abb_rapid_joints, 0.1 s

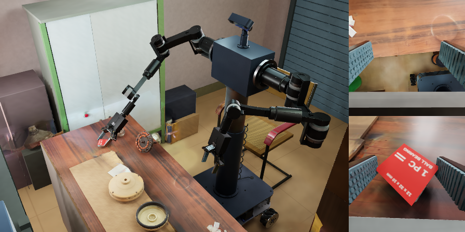R joints -27 59 -49 42 17 46, 764 -353 25, 78 8 -62, 11 -99 1, 71. L joints -3 27 -105 99 -78 142, 475 321 189, 32 -3 -95, -10 -99 0, 82. Camera 1297 1239 1332, -46 -68 -56, -83 56 0
T_ROB_R: MoveAbsJ [-26.9,59.2,-48.5,41.6,17.2,46.3], vmax, fine, tool0;
T_ROB_R: g_MoveTo 70.6;
T_ROB_L: MoveAbsJ [-3.5,27.1,-105.4,98.8,-77.6,142.4], vmax, fine, tool0;
T_ROB_L: g_MoveTo 82.4;

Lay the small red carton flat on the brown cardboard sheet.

T_ROB_R: MoveAbsJ [-27.9,60.2,-46.0,43.6,15.1,43.8], vmax, fine, tool0;
T_ROB_R: g_MoveTo 66.5;
T_ROB_L: g_MoveTo 84.1;
